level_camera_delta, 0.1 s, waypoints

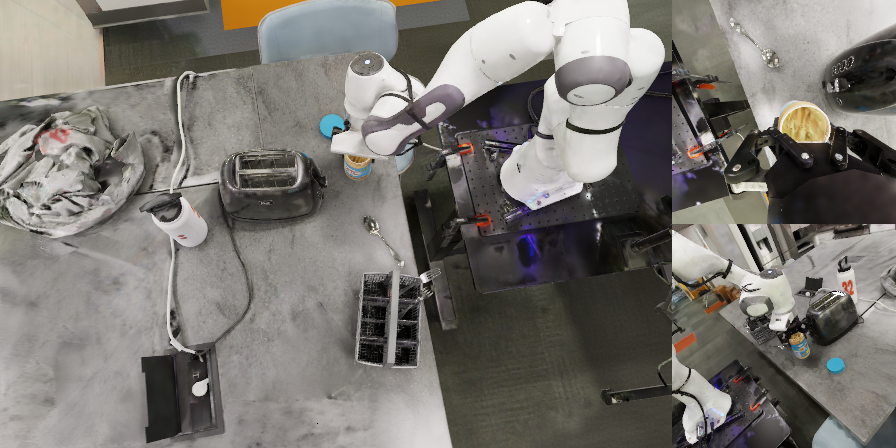R 59 1299 533, -2 98 -20, -98 2 17, 75. Camera 1423, 0 97 26, 100 0 0

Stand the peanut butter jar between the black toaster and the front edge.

R536502462500503502460
